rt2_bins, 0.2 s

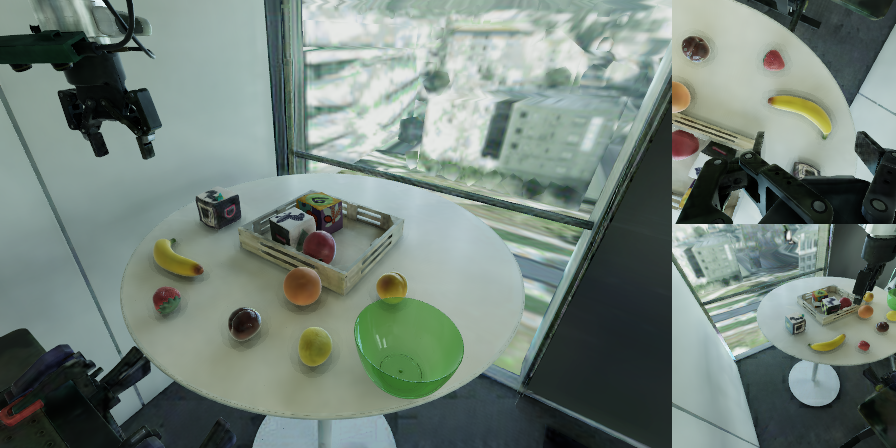R 401 167 268, 3 -5 -100, -37 93 -5, 88. Camera 160 -414 449, 72 48 -50, 57 -82 2

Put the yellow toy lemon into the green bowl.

0 131 92 115 129 130 158 0
